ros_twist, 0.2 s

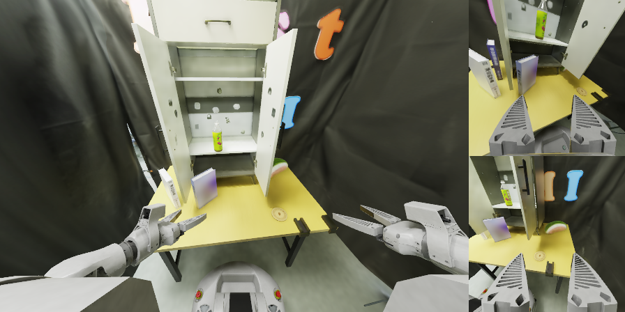R 194 -400 343, 84 22 -49, 25 -97 1, 119. L 242 205 269, 79 -36 -49, -30 -93 20, 119. Base. Camera -115 24 765, 86 0 -51, 0 -100 0

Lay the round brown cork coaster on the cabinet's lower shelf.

right_twist: {linear: {x: 0.000, y: 0.000, z: 0.000}, angular: {x: 0.00, y: 0.00, z: 0.00}}
right_gripper: {position: 0.119}
left_twist: {linear: {x: 0.000, y: 0.000, z: 0.000}, angular: {x: 0.00, y: 0.00, z: 0.00}}
left_gripper: {position: 0.119}
cmd_vel: {linear: {x: 0.046, y: -0.021}, angular: {z: -0.02}}
